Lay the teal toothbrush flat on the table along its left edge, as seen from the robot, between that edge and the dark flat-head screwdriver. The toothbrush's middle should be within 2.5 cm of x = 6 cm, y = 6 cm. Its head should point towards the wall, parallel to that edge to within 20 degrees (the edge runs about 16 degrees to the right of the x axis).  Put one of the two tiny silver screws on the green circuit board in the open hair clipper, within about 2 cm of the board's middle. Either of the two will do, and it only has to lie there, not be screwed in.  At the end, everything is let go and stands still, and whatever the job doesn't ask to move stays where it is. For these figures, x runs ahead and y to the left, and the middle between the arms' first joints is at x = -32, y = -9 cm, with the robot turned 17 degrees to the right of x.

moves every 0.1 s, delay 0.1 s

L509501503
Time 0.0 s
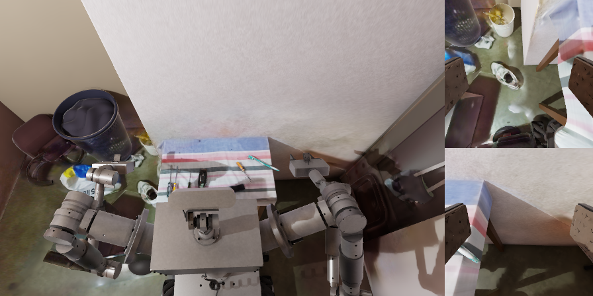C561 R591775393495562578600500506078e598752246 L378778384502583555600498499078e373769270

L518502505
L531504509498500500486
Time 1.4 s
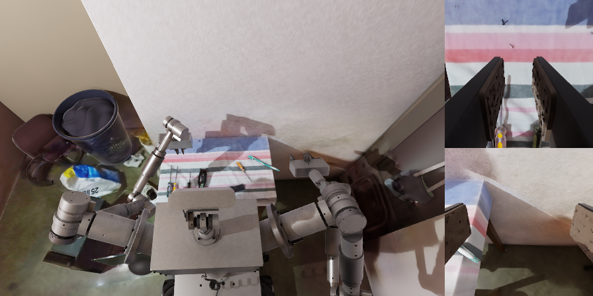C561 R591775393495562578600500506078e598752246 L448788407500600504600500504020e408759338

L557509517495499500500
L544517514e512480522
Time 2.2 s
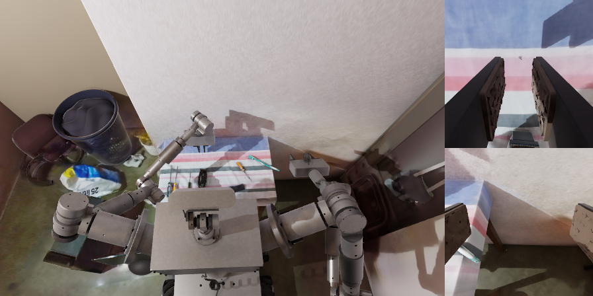C561 R591775393495562578600500506078e598752246 L469799414501600499600499504020e415750347

L498501501
L498501500
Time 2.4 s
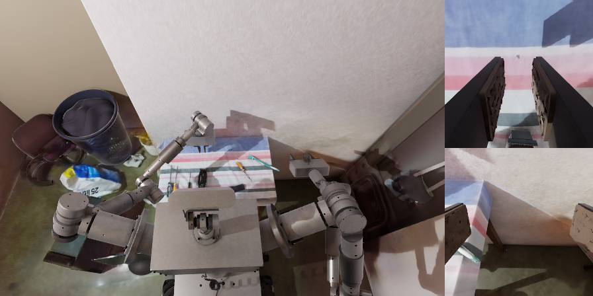C561 R591775393495562578600500506078e598752246 L469799414501600499600499504020e414750348

L499501500
hold
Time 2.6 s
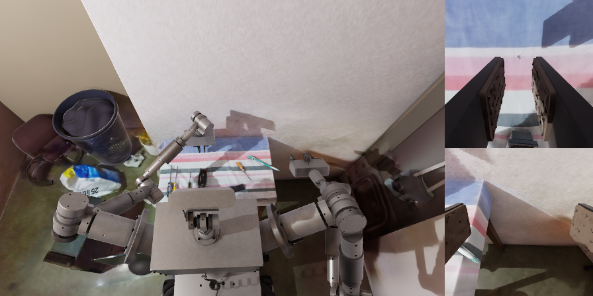C561 R591775393495562578600500506078e598752246 L469799414501600499600499504020e414750348

hold
L500509500
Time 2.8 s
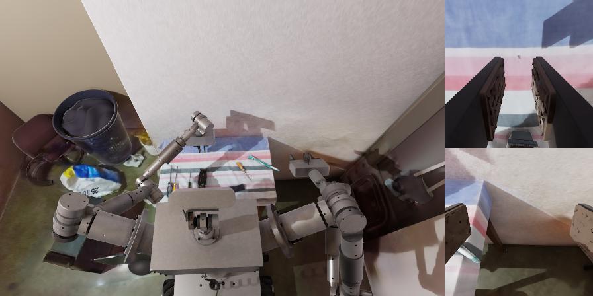C561 R591775393495562578600500506078e598752246 L469799414501600500600499504020e414750347

L500519501
L500523500500500500494
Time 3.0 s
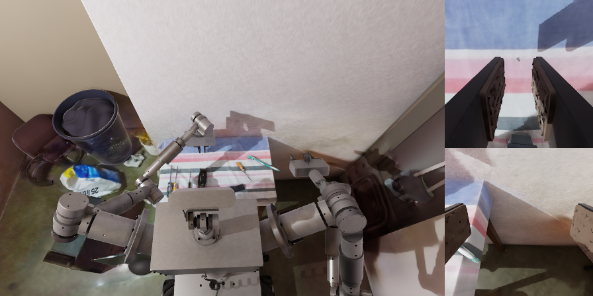C561 R591775393495562578600500506078e598752246 L469803415501600500600499505020e414751347

L500523500500500500494
L499516499e490500504
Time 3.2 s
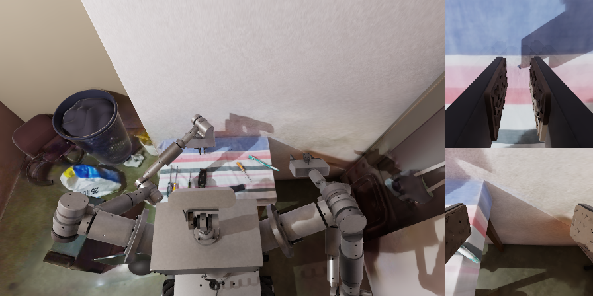C561 R591775393495562578600500506078e598752246 L469807415501600500600499505015e413752346

L499508499e489498507
L498505501
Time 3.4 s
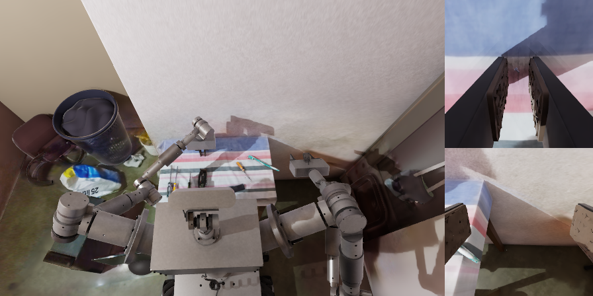C561 R591775393495562578600500506078e598752246 L469809414500600500600500504015e411752347

L499505501
L500503500500500500486
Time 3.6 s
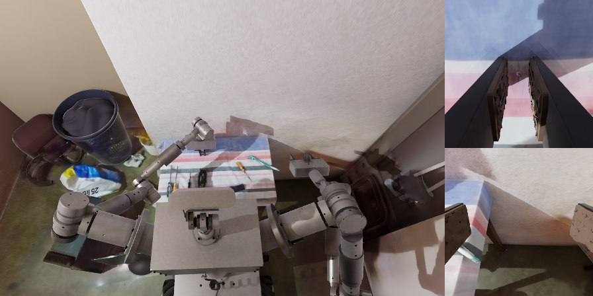C561 R591775393495562578600500506078e598752246 L469810415500600500600500504015e410752347

L501501500500500500486
L500500500500500500500
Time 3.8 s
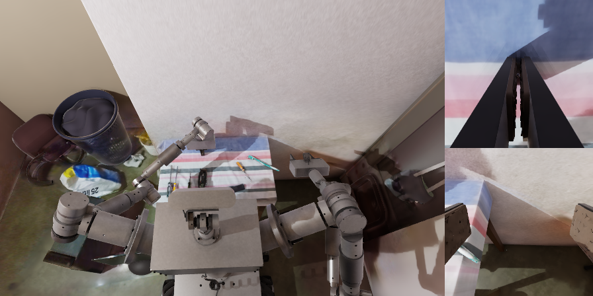C561 R591775393495562578600500506078e598752246 L469810415500600500600500504002e410752347

L500500500
L499503499
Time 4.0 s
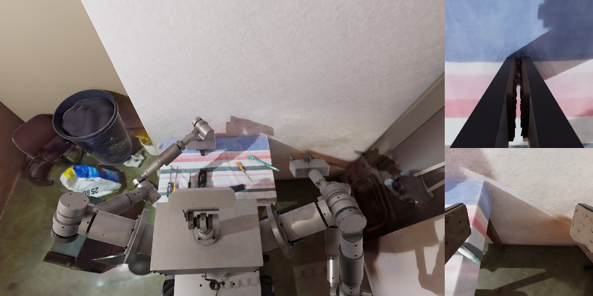C561 R591775393495562578600500506078e598752246 L469810415501600501600499504002e410752347

hold
L500496500
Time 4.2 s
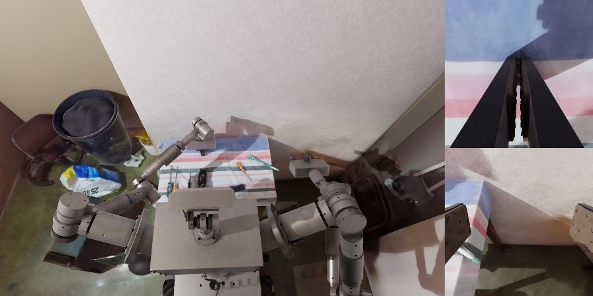C561 R591775393495562578600500506078e598752246 L469810415501600501600499504002e410752347

L500492500
L500484500
L500478500
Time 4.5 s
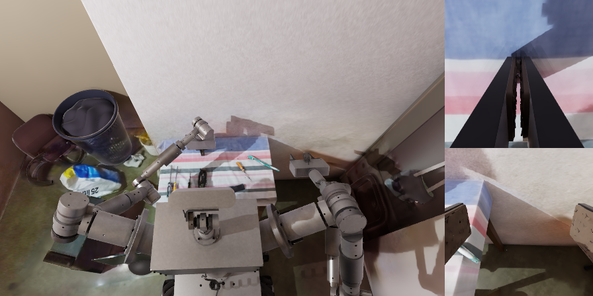C561 R591775393495562578600500506078e598752246 L469807414500600501600500504002e411751348

L500481501e495492511
L500485501e494493512
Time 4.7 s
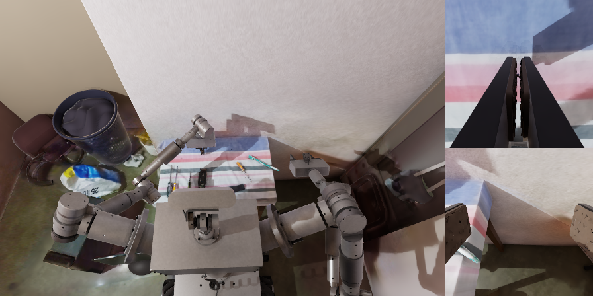C561 R591775393495562578600500506078e598752246 L469803415501600500600499504002e410750349

L499492501
L500498500
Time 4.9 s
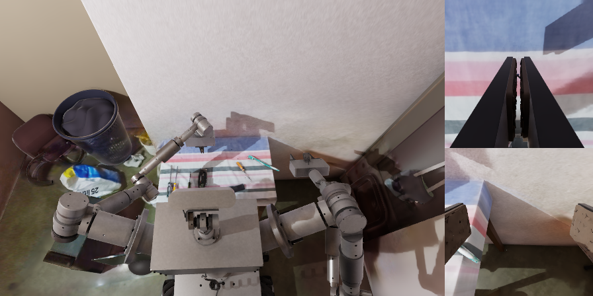C561 R591775393495562578600500506078e598752246 L469800415501600501600499504002e409749351

hold
hold
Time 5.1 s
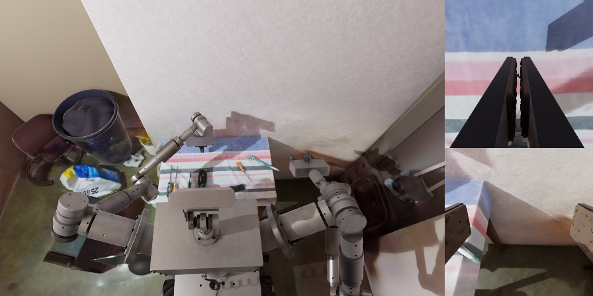C561 R591775393495562578600500506078e598752246 L469800415501600501600499504002e409750351

L500497491
L499495483
L498494469499501500499
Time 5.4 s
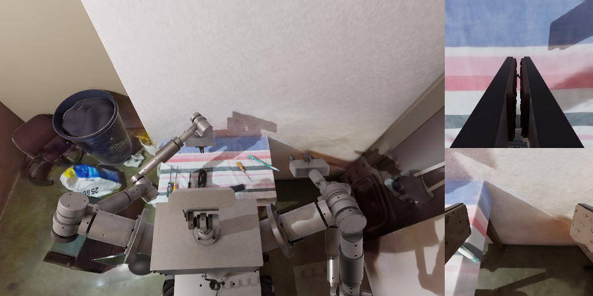C561 R591775393495562578600500506078e598752246 L469799412501600501600499504002e408751349

L498493458499502500499
L498494448499504500499e489518477
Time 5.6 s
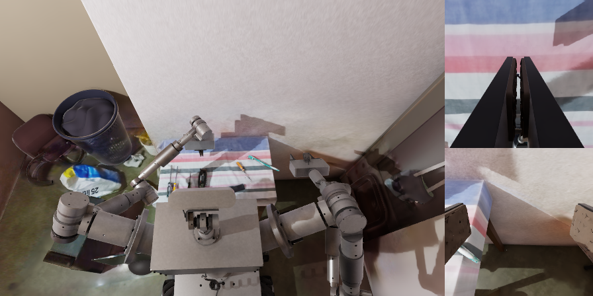C561 R591775393495562578600500506078e598752246 L469797403501600500600499502002e407754345

L498495442499505501499e487518475
L497499439500505501499
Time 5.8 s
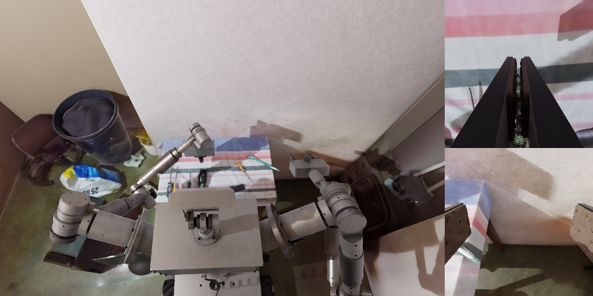C561 R591775393495562578600500506078e598752246 L469796391500600500600500499002e406758339

L497501440500505500499
L498504447499503500499
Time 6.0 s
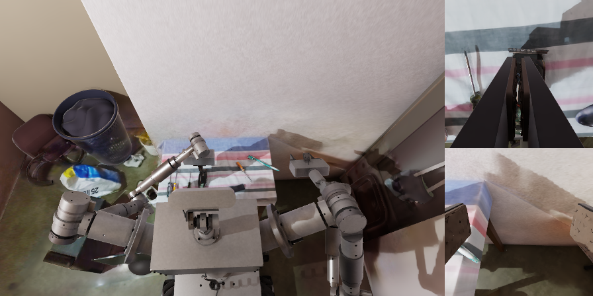C561 R591775393495562578600500506078e598752246 L469795379500600500600500495002e404762332

L498506455e487511480
L498508469e485506491
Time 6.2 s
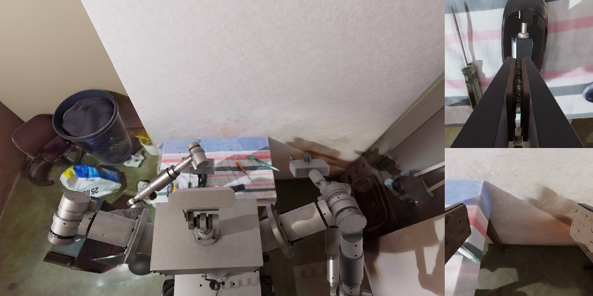C561 R591775393495562578600500506078e598752246 L470796369501600500600499495002e403764328

L497509482
L498506492
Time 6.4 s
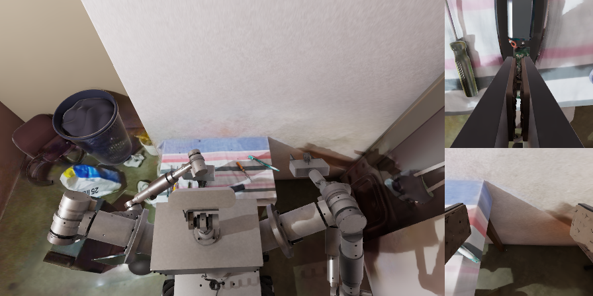C561 R591775393495562578600500506078e598752246 L469798365500600499600500494002e401765326

L500502497
hold
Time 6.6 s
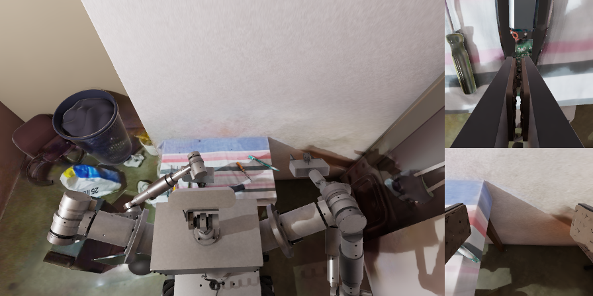C561 R591775393495562578600500506078e598752246 L469799364500600499600500494002e400766325

hold
L501506499
L502512497
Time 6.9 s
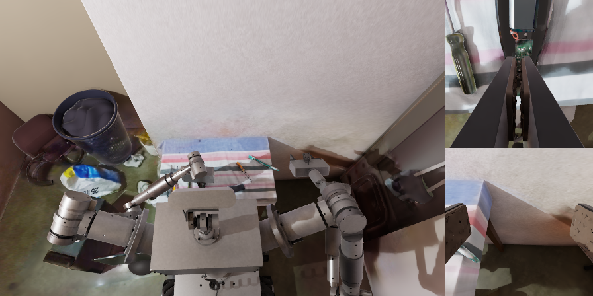C561 R591775393495562578600500506078e598752246 L470799364500600499600500494002e400766325

L501512497
L500509498e491499506
